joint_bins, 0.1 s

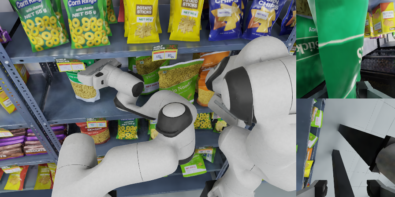R joints 135 23 -140 -166 33 119 85, 251 -283 66, -33 31 -89, -92 -31 23, 51. L joints 90 -81 -104 -123 -135 206 -84, 520 291 246, 63 78 5, -78 62 13, 21. Camera -290 96 865, 67 -7 -74, -10 -99 0

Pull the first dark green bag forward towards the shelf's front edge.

128 128 128 128 128 128 128 176 124 119 131 117 125 115 125 49
